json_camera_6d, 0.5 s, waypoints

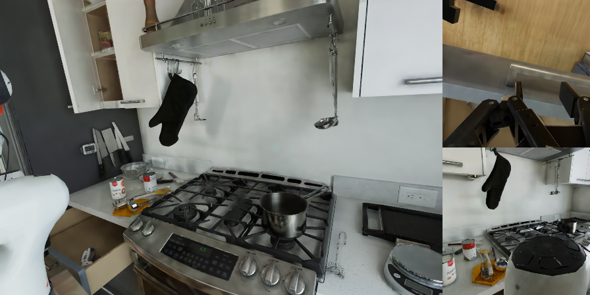R -715 417 855, 9 95 29, -95 -1 31, 46. Camera 546, -7 -97 -24
{"arm": {"position": [-0.715, 0.417, 0.855], "rotation": [-0.297, 0.308, -0.904, -0.951, -0.005, 0.310], "gripper": 0.046}}

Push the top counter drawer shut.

{"arm": {"position": [-0.743, 0.475, 0.849], "rotation": [-0.440, 0.310, -0.843, -0.892, -0.044, 0.450], "gripper": 0.045}}
